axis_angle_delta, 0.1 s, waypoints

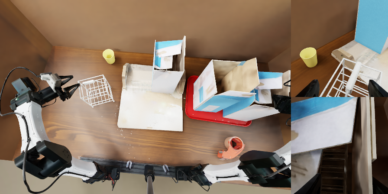R 351 -604 289, 73 -4 -68, -11 -99 -6, 46. L 430 354 292, 65 -72 -26, -74 -67 0, 54. Camera 140 9 924, 32 0 -95, 0 -100 0

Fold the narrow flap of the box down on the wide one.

right position: 0.8 0.8 3.2; rotation: 0.50 -0.64 0.58 4.5; gripper: 4.6
left position: 0.0 0.0 0.0; rotation: 0.79 0.47 -0.39 0.2; gripper: 5.5
